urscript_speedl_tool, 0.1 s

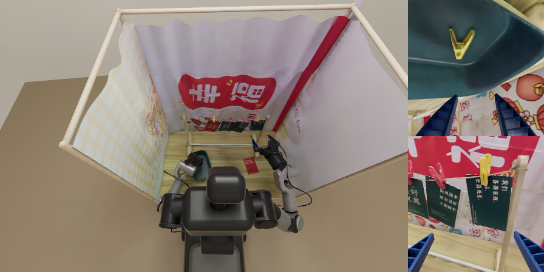R 360 1066 549, -26 26 93, 96 -1 27, 102. L -64 1357 542, 27 76 59, -78 -19 60, 47. Camera 1456, -2 88 47, 100 2 0

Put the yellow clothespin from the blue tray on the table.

speedl(in_tool([0.000, 0.000, 0.000, 0.00, 0.00, 0.00]), a=5) # right
rq_move(0) # right
speedl(in_tool([0.036, -0.041, 0.007, 0.19, 0.57, 0.26]), a=5) # left
rq_move(141) # left
